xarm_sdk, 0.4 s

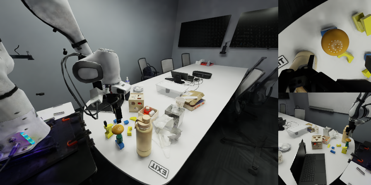R 361 -165 221, 0 0 -100, 23 97 0, 88. Camera 189 -573 584, 57 69 -44, 77 -64 -1
arm.set_servo_cartesian([361.0, -164.6, 221.0, -180.0, 0.2, 166.6])
arm.set_gripper_position(850)

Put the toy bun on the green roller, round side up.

arm.set_servo_cartesian([358.9, -162.7, 225.2, -180.2, 0.0, 166.4])
